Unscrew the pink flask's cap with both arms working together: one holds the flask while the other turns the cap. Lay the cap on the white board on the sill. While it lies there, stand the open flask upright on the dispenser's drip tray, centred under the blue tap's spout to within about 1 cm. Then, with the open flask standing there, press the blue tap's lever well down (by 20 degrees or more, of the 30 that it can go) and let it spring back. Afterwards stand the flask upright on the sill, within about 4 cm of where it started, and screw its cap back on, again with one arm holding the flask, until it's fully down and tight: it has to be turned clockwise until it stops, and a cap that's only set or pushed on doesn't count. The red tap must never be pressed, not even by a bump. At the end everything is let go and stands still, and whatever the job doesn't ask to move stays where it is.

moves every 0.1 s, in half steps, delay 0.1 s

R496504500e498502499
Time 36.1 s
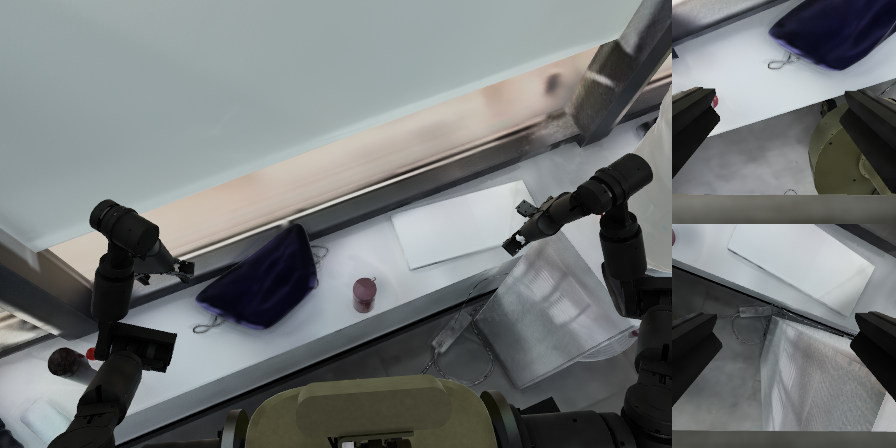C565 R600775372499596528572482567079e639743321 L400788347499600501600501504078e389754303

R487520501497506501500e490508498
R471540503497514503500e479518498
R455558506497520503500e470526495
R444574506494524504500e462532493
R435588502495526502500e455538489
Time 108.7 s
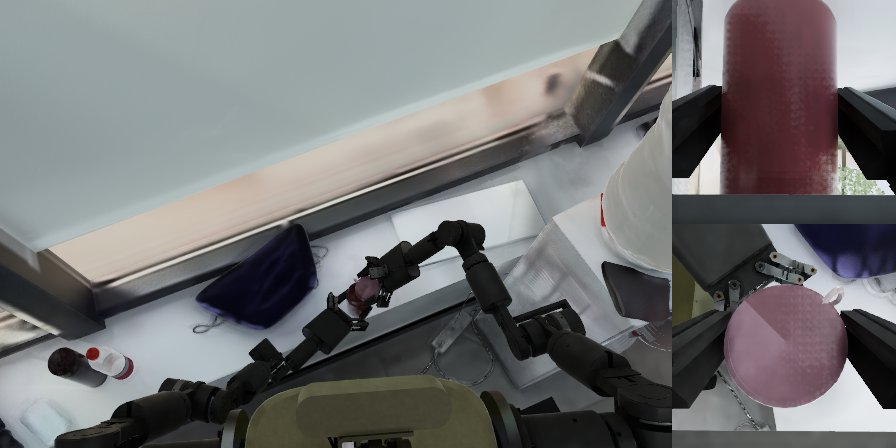C565 R511845360446584490481500598067e590765307 L513871363559543568424500565066e436772278

R486508499
R483506500
R481506499
R486502499
R493506502
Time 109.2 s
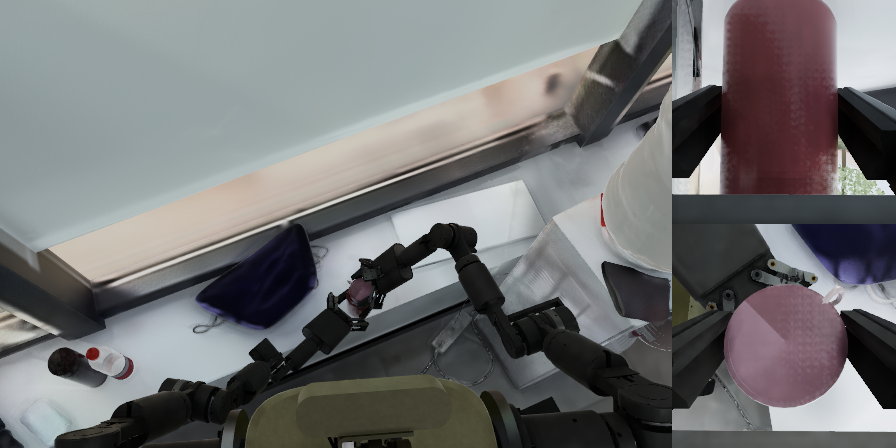C565 R507847359446584490481500598067e586763307 L513871363559543568424500565066e436772278

R497514501
R500518500
R500518500
R500518500
R500518500
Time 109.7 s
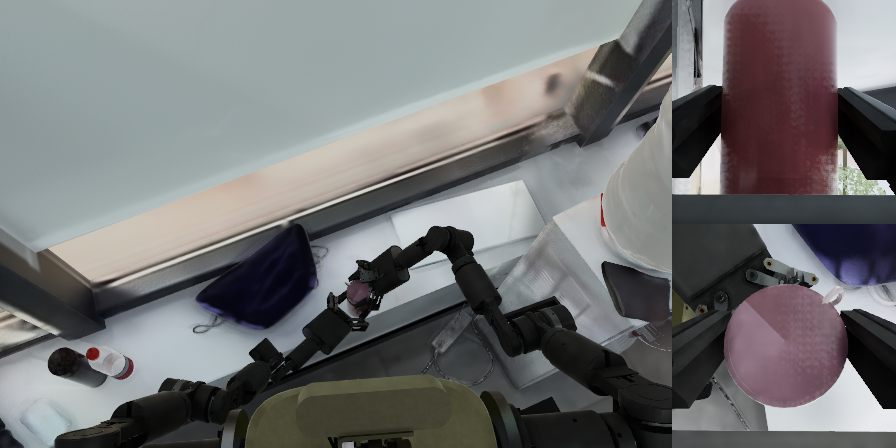C565 R506851360446583490481500598067e585762308 L513871363559543568424500566066e436772278

R500512500
R500510500
R502514501
R502508501
R500506500
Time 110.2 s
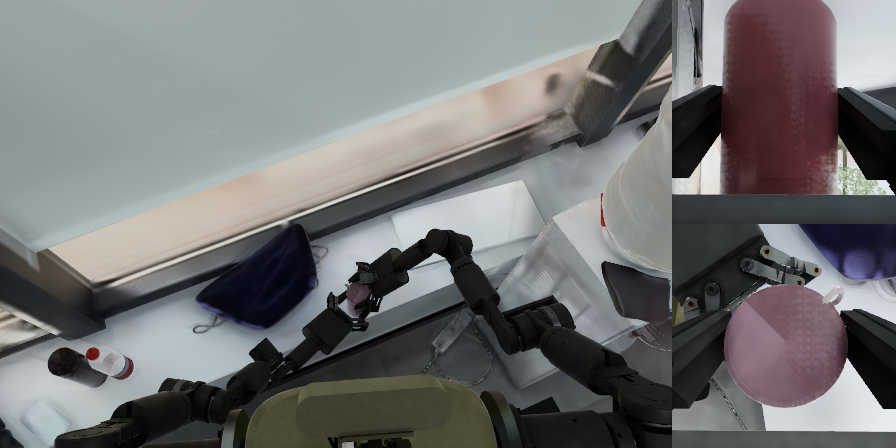C565 R506854360446584490481500598067e584762308 L513871363559543568424500566066e436772278

R500508500
R501504503500516500490
R500500504500530500490
R502504501501532498490e529544449
R503504503501532498490e525538452
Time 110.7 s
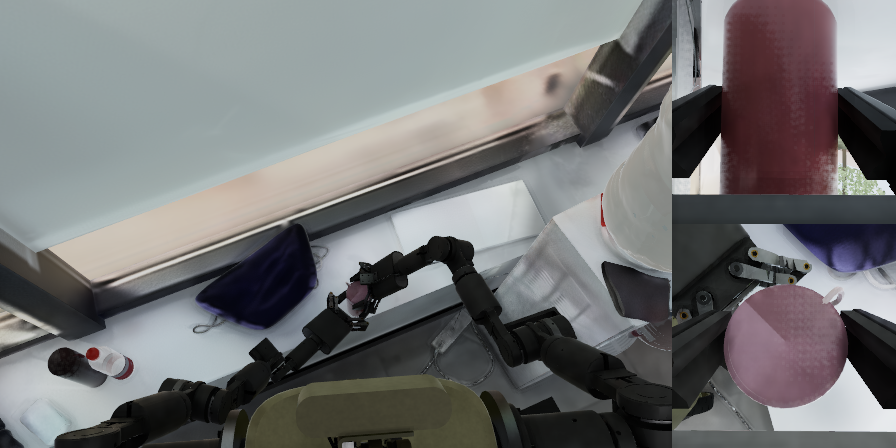C565 R506854360445584497497501600067e586767302 L513871363559543568424500565066e436772278

R503504503502532501490
R503504503502534501490
R505502504501534498490
R505504504501532498490
R503504503500532500490
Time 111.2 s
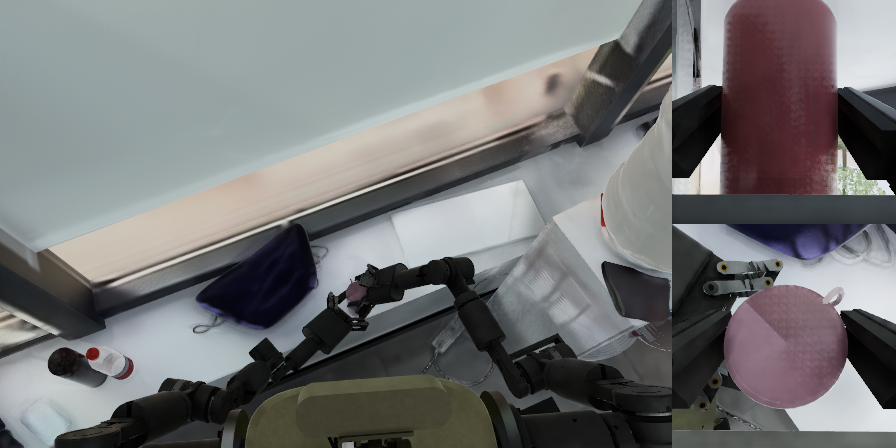C565 R506854362447584516530501596067e588775289 L513871363559543568424500565066e436772278

R503502503500534500490
R505502504503534499490
R505502504503534499490
R506502502501534498490e484504466
R505502504501532498490e485502473
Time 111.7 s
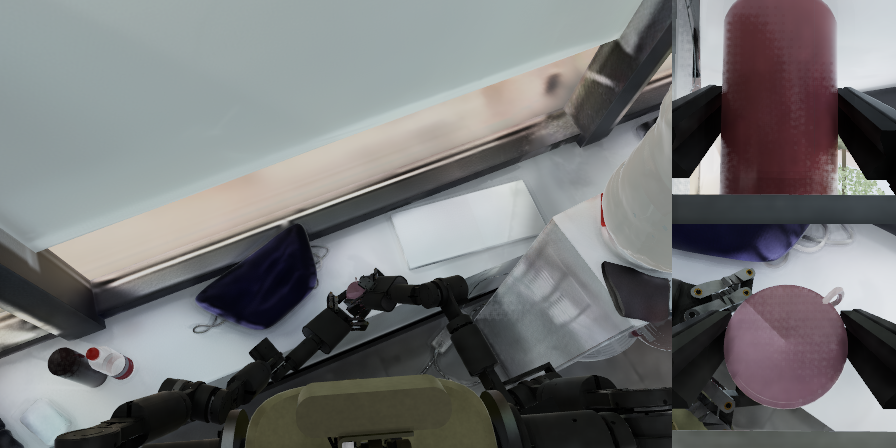C565 R506854363455583532560501580067e583778276 L513871364559543568424500565066e436772278

R505502504501532498490
R506502502501534498490
R506500502501532498490
R507500505500532500490e479494483
R507502503500534500490e484494492
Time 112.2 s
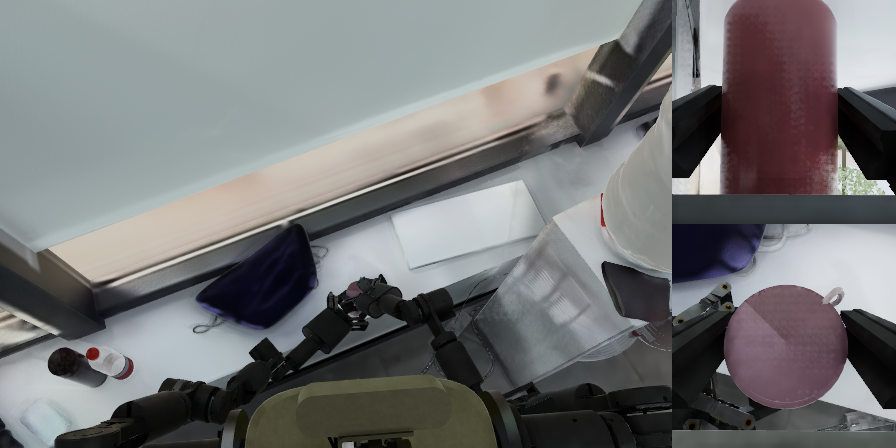C565 R507854364468584545583501556067e574776267 L513871364559543568424500565066e436772278

R507502503501532498490
R507500503501534498490
R500500500500500500490
R500500500500500500490
R506502502500512500490
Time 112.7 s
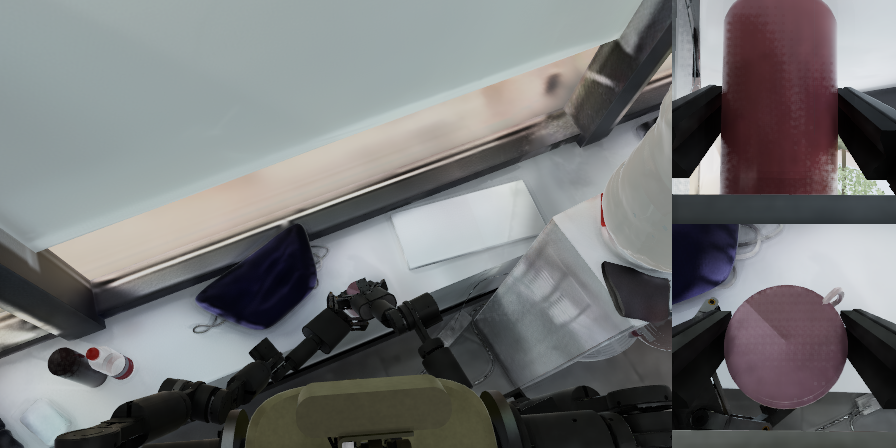C565 R508854365478584550592502538067e569774265 L513871364559543568424500565066e436772278

hold
hold
hold
R506502500501506498490
R508502501501510498490
R508500501501512496490e506502511
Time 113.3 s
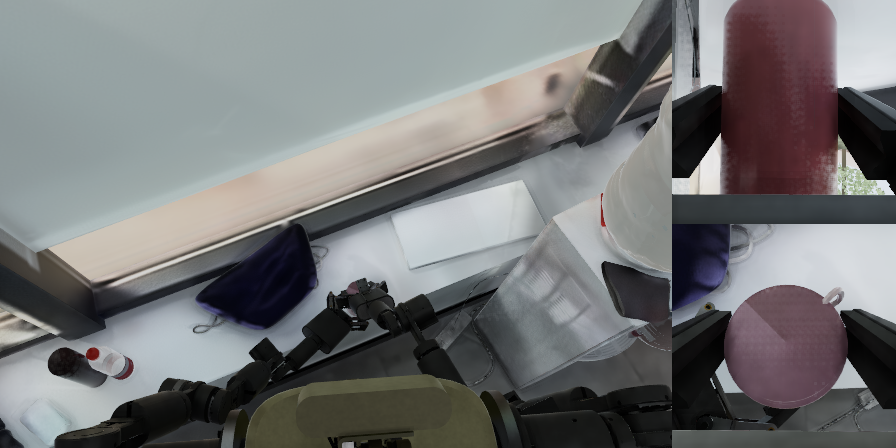C565 R508854365481584551595502532067e566772264 L513871364559543568424500565066e436772278

R506500500501508496490e518506520
R506500502501508498490
R507502503501516498490
R507502503501518498490
R506500502499516497490e503498525
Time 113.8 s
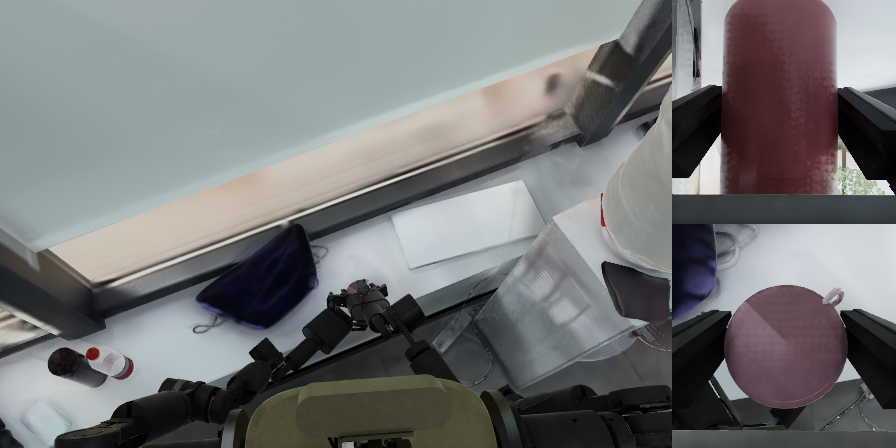C565 R509854365488583554598501520067e565771266 L513871363559544568424500565066e436772278

R506500500499518497490e511500532
R507498505503518499490
R507500503500518500490
R500500500500500500490
R500500500500500500490
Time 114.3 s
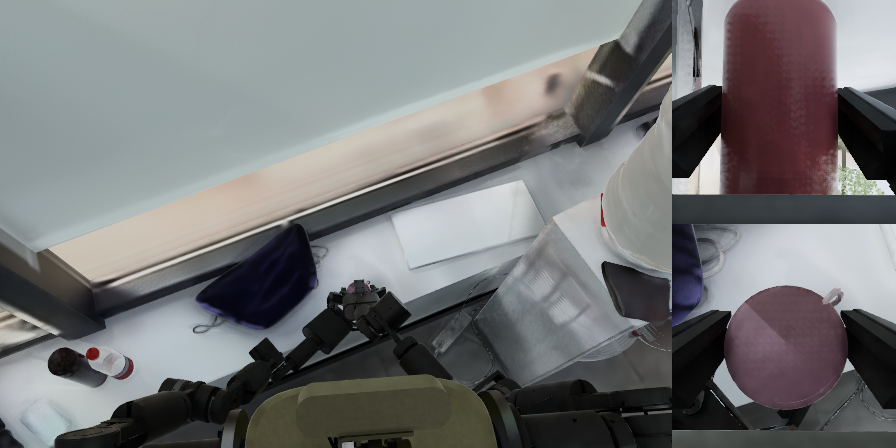C565 R509854365496584554600500508067e563769270 L513871363559543568424500565067e436772278

R504502500
hold
hold
hold
R503500499500502500514
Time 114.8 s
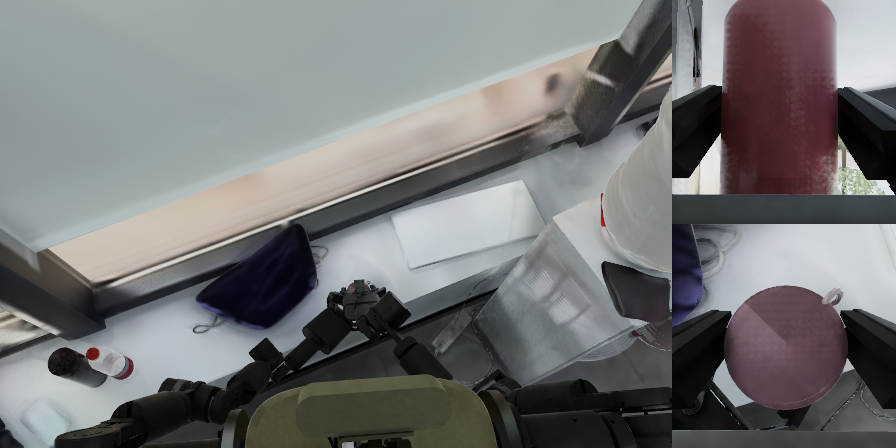C565 R509854365496584554600499508067e563770270 L513871363559543568424500565067e436772278

R503500499500502500512
R502502501500500500510
hold
hold
hold
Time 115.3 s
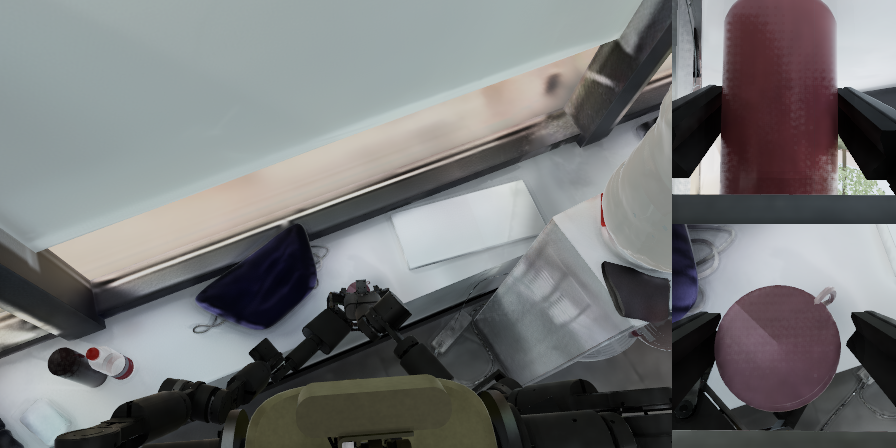C565 R510855365497584554600499506076e564770270 L513871363559543568424500565067e436772278

hold
R500492496
R500486489
R500478483
R502470479e529514509
R502454468e538518508
R506438464
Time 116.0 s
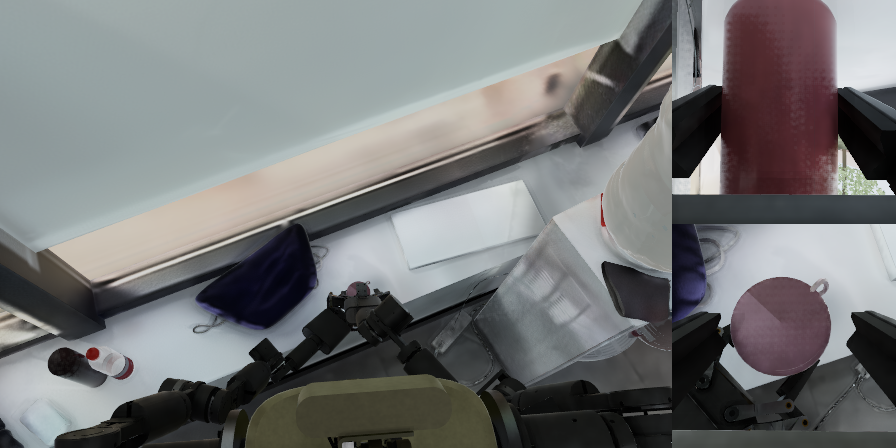C565 R511849361497584554600499506076e567772268 L513871363559543568424500565067e436772278

R501430455
R501426449e514508491
R501458470e514506508
R501492496
hold
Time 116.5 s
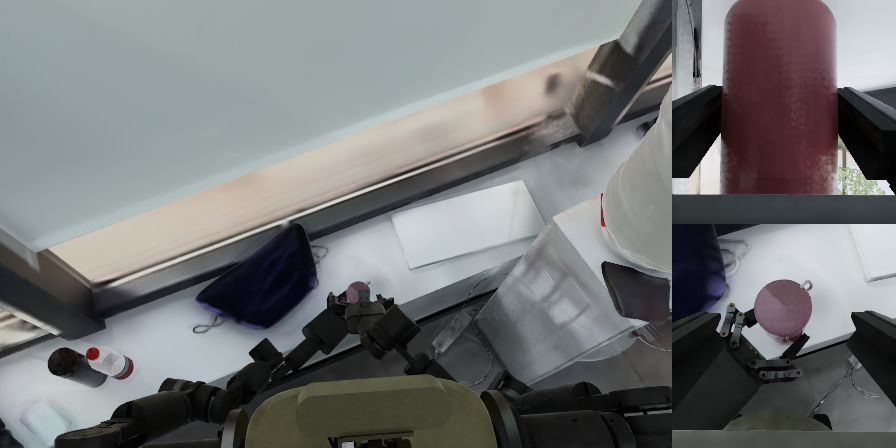C565 R511834351497584555600499507076e571774265 L513871363559543568424500565067e436772278

hold
hold
hold
L500500500500500500514
L500500500500500500513
L500500500500500500511
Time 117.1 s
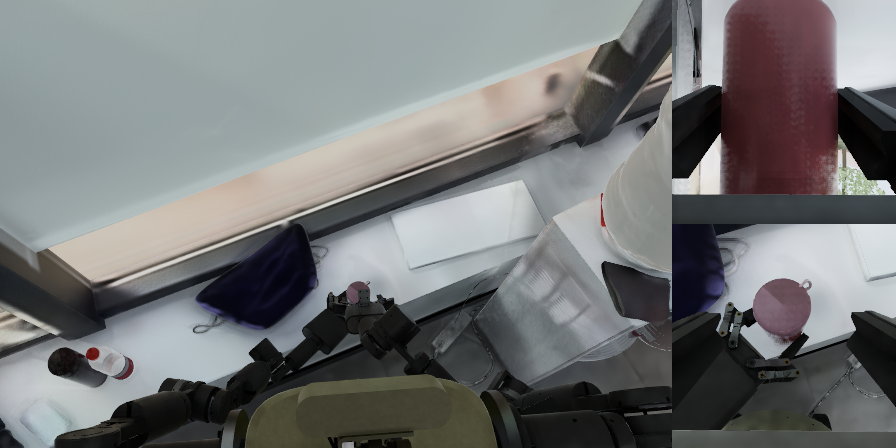C565 R511834351497584554600499507076e571774266 L513871363559543568424500565070e436772278

L500500500500500500505
hold
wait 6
Le500498504
L495504496e499494513
L490508494499502502500e497490523
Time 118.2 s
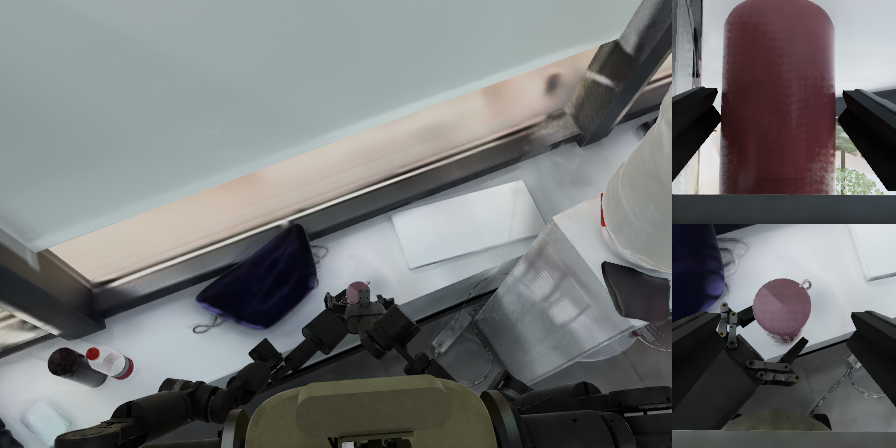C565 R511834351497584554600499507076e571774266 L512872363558544568424500565076e436772279

L486506492e493484534
L484502492499502502500e493478540
L481498488e492474546
L481488488500502500500e494468549
L482478486e495462552
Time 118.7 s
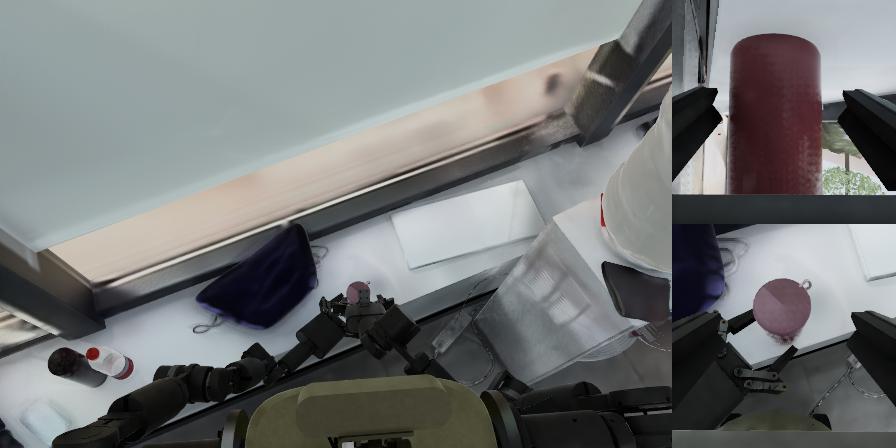C565 R511834351497584554600499507076e571774266 L508873359559545567425500567076e435767288

L484468487e495458556
L488460487e495458552
L490454487501498498500e494458547
L494450489e493462540
L496452490501496498500e494464536
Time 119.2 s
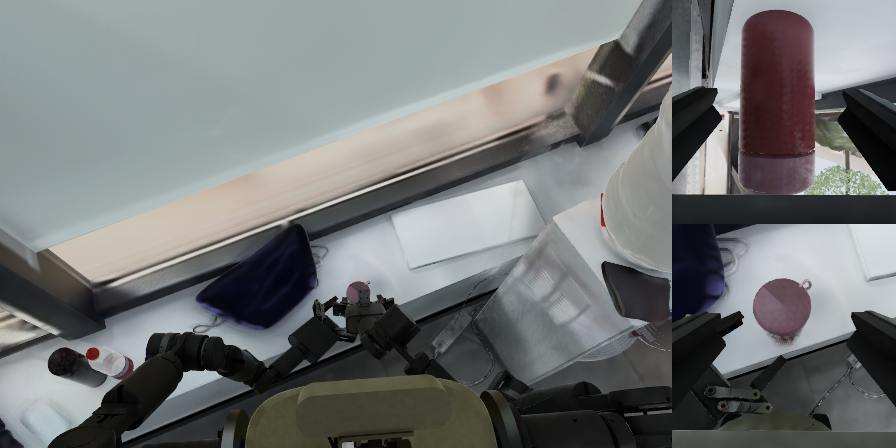C565 R511834351497584554600499507076e571774266 L504864355559545567426500567076e433757301

L497456492e496470526
L498466493e496478520
L499478497e498488510
L500490500e501496503
hold
